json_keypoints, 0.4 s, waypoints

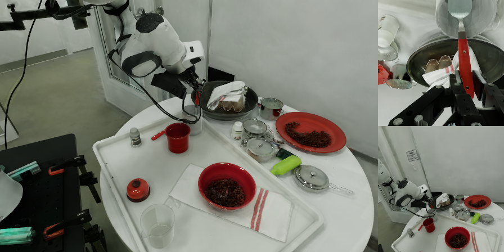R 654 185 181, 56 24 -79, -39 92 0, 17. Camera 308 -486 587, 33 72 -61, 91 -42 0
{"arm": {"points": [586.9, 156.9, 275.7, 661.5, 168.5, 180.6, 647.3, 202.4, 180.7]}}

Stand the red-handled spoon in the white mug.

{"arm": {"points": [587.6, 157.0, 276.4, 666.3, 156.7, 180.6, 642.5, 214.1, 181.0]}}
